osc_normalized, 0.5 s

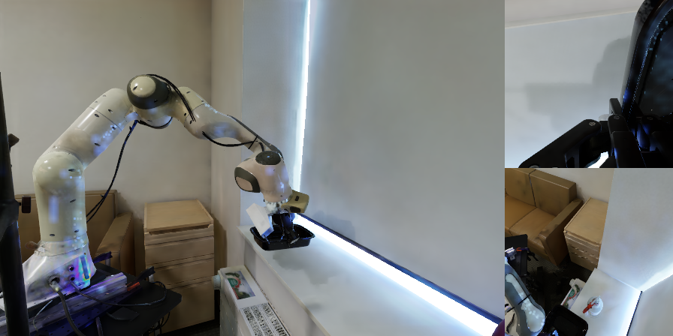R 407 -571 156, 46 -8 -89, 66 70 28, 11. Camera -383 -814 522, 89 44 -13, 45 -89 2

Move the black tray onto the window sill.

[0.210, -0.201, -0.187, 0.002, -0.005, -0.003, 1.00]
